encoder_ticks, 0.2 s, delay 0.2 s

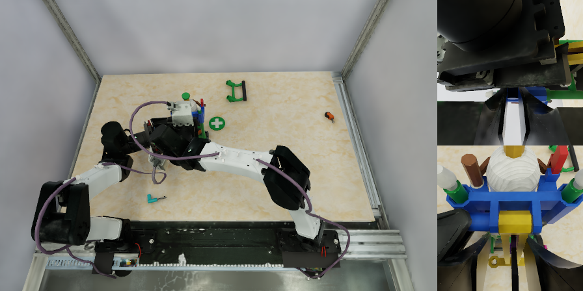R joints 66 115 94 -18 58 34, 338 97 189, 93 2 -36, 2 -100 -2, 39. L joints -6 77 29 48 65 92, 335 132 234, 33 -94 0, 2 1 -100, 13. Camera -158 -46 946, 49 4 -87, 1 -100 -4
2801,3357,3119,1848,2706,2432,39,1981,2919,2373,2597,2786,3092,13

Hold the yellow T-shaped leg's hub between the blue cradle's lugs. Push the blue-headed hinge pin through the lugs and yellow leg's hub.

2802,3351,3105,1848,2708,2434,40,1982,2910,2366,2594,2760,3087,0
